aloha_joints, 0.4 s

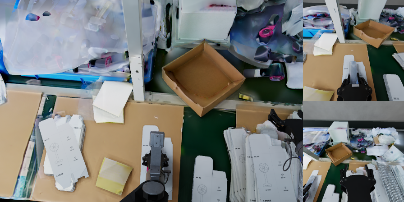R joints 8 60 -7 -132 96 47 -50, 465 -234 241, 80 13 -58, 15 -99 -1, 70. L joints 14 18 38 -120 -49 34 66, 340 123 -9, 64 9 -76, 14 -99 -1, 27. Camera 97 93 1052, 38 7 -92, 18 -98 0
[0.252, 0.319, 0.668, -2.087, -0.853, 0.600, 1.151, 0.38, 0.138, 1.050, -0.123, -2.311, 1.676, 0.824, -0.872, 1.00]

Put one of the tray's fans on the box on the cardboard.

[0.280, 0.293, 0.656, -2.064, -0.811, 0.596, 1.117, 0.74, 0.138, 1.050, -0.123, -2.311, 1.676, 0.824, -0.872, 1.00]
